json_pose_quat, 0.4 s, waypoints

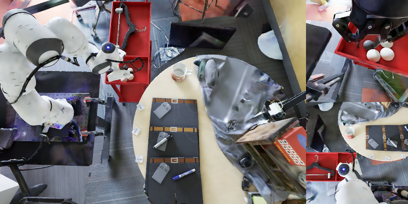R 329 280 -8, -1 -2 -100, 96 26 -2, 52. Camera 559 -212 1197, 0 24 -97, 100 0 0
{"arm": {"position": [0.329, 0.280, -0.008], "rotation": [0.001, 0.606, 0.795, -0.012], "gripper": 0.052}}

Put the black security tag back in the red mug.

{"arm": {"position": [0.336, 0.287, -0.016], "rotation": [0.001, 0.600, 0.800, -0.001], "gripper": 0.020}}
